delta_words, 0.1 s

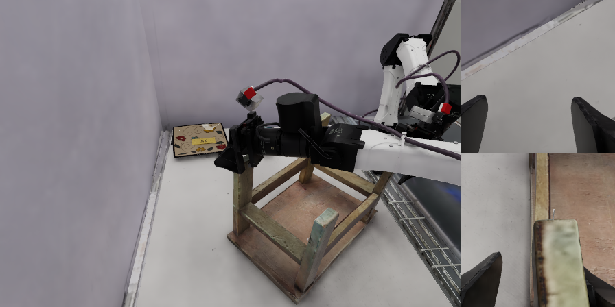R 385 433 479, -75 24 -61, -64 -5 77, 43. L -12 388 496, -87 25 42, 46 12 88, 61. Camera 644, 0 61 79, 100 0 0

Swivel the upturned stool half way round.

R left 3 up 9 near 24 tipnear 4 cw 6 open 4 L right 35 down 28 away 75 tipaway 1 cw 12 tipright 4 close 1
